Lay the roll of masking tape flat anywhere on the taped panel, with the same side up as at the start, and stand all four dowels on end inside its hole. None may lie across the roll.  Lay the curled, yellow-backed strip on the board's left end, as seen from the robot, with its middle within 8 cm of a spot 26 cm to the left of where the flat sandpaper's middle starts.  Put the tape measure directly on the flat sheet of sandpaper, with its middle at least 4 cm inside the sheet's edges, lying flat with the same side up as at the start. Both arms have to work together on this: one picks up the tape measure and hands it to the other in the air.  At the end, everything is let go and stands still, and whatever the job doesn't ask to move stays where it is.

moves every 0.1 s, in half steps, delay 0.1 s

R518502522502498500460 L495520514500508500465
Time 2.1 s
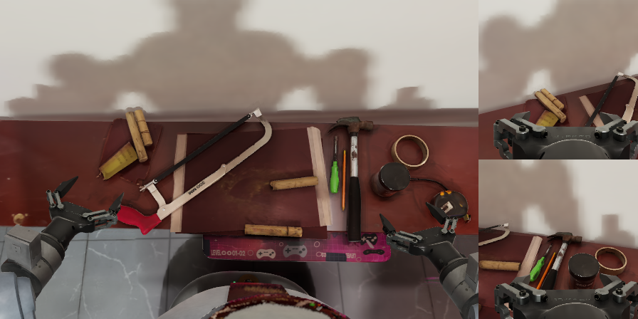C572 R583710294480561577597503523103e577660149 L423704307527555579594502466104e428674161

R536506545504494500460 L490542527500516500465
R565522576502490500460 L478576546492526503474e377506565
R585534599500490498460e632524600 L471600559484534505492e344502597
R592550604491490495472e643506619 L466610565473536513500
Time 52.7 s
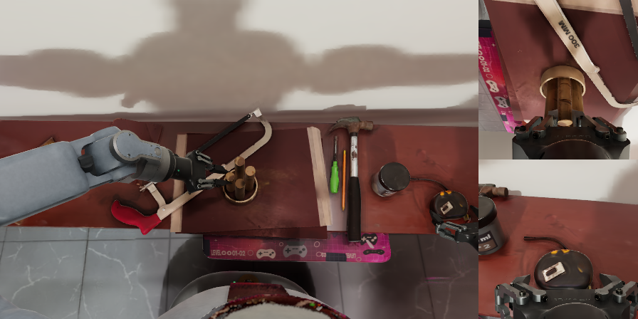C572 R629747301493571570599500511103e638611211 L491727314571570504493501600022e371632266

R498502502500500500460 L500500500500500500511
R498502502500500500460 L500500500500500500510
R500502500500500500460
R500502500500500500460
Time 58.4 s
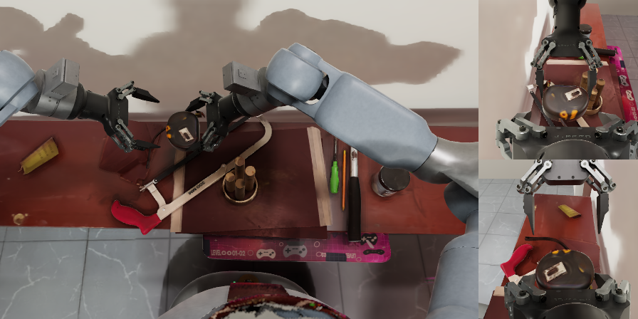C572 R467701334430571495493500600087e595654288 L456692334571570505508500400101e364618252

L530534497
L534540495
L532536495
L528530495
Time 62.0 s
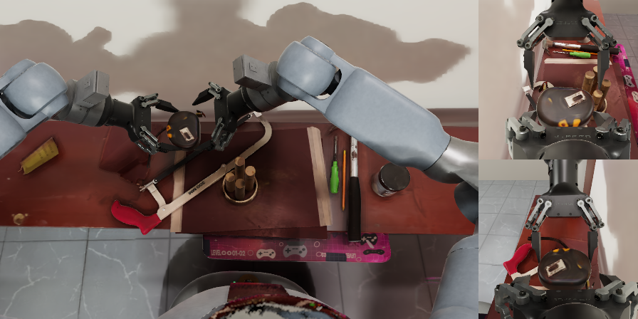C572 R471697335430571494493501600103e598652287 L465701334571570504507500400086e366619258

R557438507e547442490 L419526509
R536462503 L405548517
R514488495 L402572523
R506498499 L408582528
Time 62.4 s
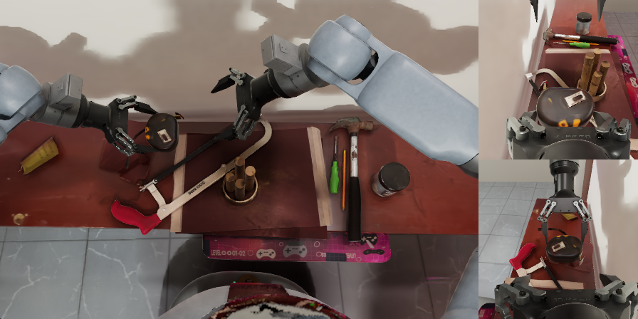C572 R482685336430571495493500600103e606642284 L450707336572570504505500400086e365620255

Re508474503 L412586530
Re509466505 L412586530
R504500504 L410588530
R502500500 L412590528
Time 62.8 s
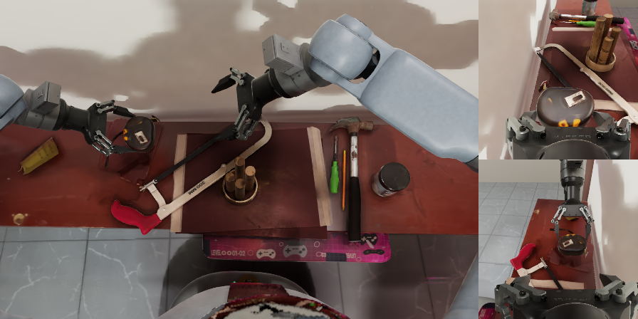C572 R482685335429571494493501600103e607639285 L436721340572570504505500400086e367624260

R500500498 L432590520
Re506468503 L453588514
Re509462505 L476566504
R504500504 L488544501
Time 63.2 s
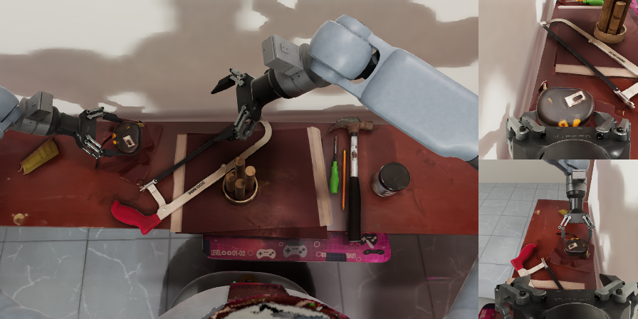C572 R482685335429571494493501600103e608637285 L423740345571570504506500400086e373632270

L494518503
L498506500
hold
hold
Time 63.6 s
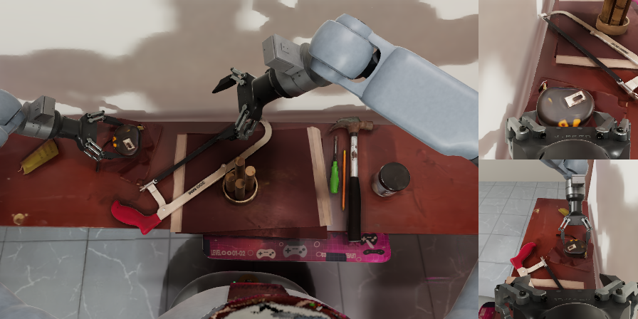C572 R482685335430571494493501600103e608635285 L422744345571570504506499400086e374634271

hold
hold
L500504500
L500508500
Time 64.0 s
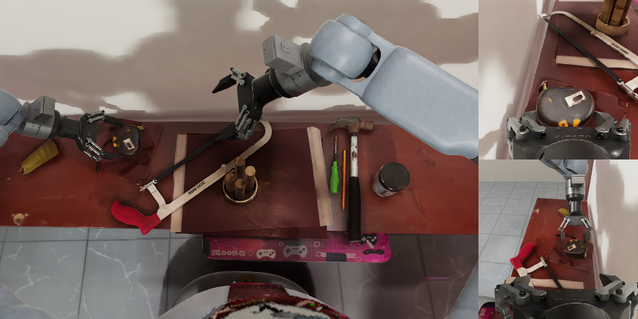C572 R482685335430571495493500600103e608634285 L422744345571570504506500400086e374635271

L500510500
L502510500
L502508500
L502508500
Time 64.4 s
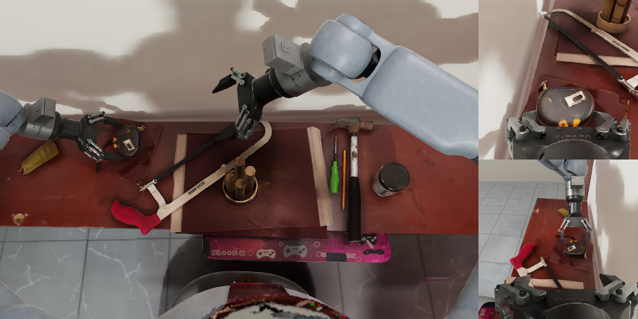C572 R482685335430571495493500600103e608634285 L422745345571570504507500400086e375635272

L502508500
L502510500
L502510500
L500500500
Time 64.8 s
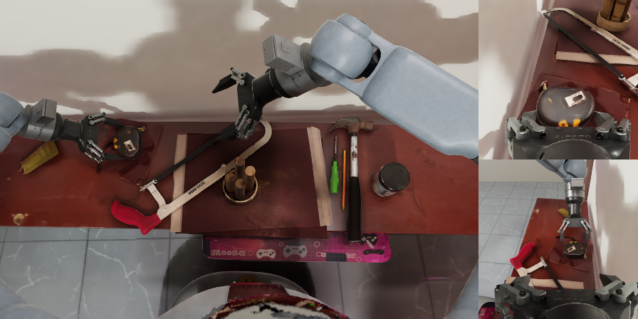C572 R482685335430571495493500600103e608634285 L422747345571570505507500400086e375636272

hold
L500500500
L500500498
hold
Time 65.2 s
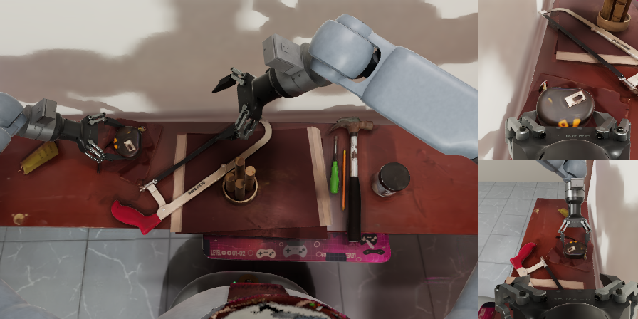C572 R482685335430571495493500600103e608634285 L422747345571570505507500400086e375636272

hold
hold
L500500500500500500518
L500500500500500500518
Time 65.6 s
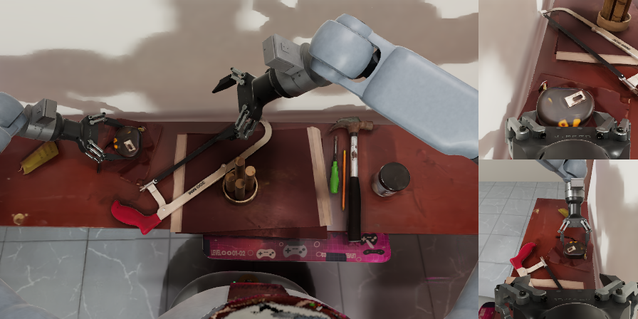C572 R482685335430571495493500600103e608634285 L422747345571570505507500400086e375636272

L500500500500500500516
L500500500500500500506
hold
hold
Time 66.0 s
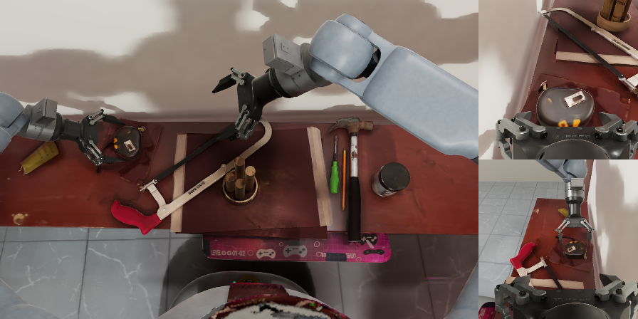C572 R482685335430571495493500600103e608634285 L422747345571570505507500400101e375636272

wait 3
L478478498
L455458496
L432434502
L426424503
L442440505
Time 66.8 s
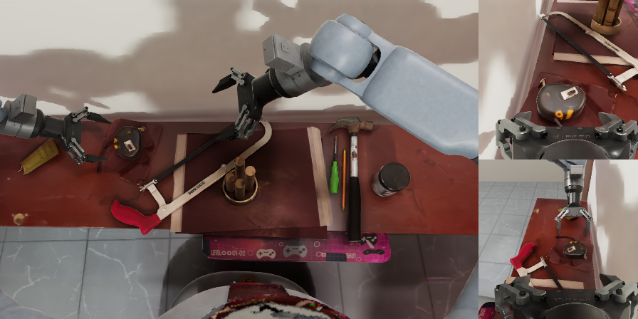C572 R482685335430571495493500600103e608634285 L412738343571570503506499400101e372632269

L462464505
L488484501
L494492505
hold
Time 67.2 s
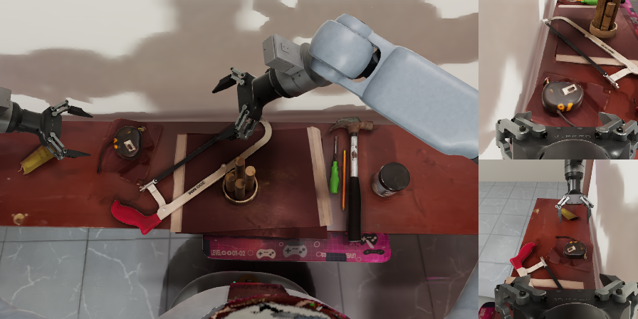C572 R482685335430571495493500600103e608634285 L406731343571570504507499400101e370630266

hold
hold
hold
hold
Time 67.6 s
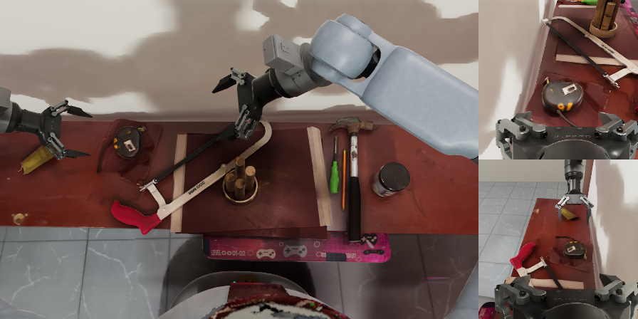C572 R482685335430571495493500600103e608634285 L406731343571570504507499400101e370630266

hold
hold
hold
hold
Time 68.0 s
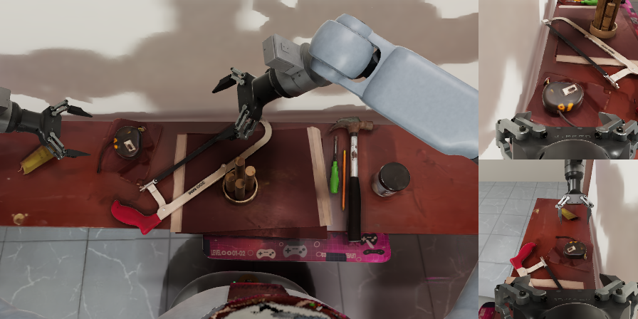C572 R482685335430571495493500600103e608634285 L406731343571570504507500400101e370630266

hold
hold
hold
hold
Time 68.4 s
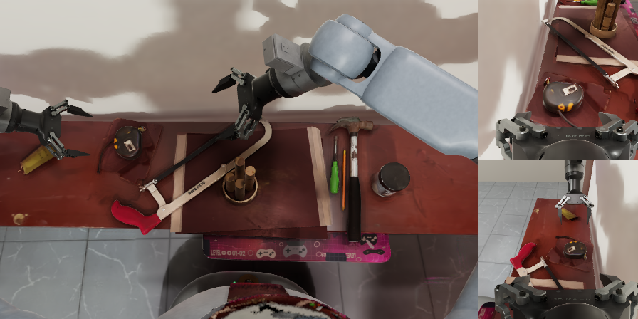C572 R482685335430571495493500600103e608634285 L406731344571570504507500400101e370630266

done
